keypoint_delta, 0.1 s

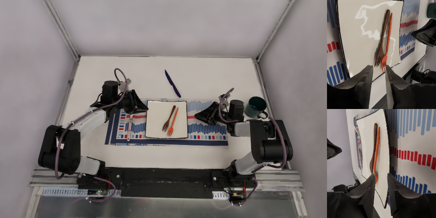R 170 877 459, -74 38 55, 44 90 -2, 19. L -96 825 472, 71 57 40, 64 -77 -5, 18. Camera 942, 0 87 49, 100 0 0

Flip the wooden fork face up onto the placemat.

R501501501500502500500502499 L539484511475551474455542477
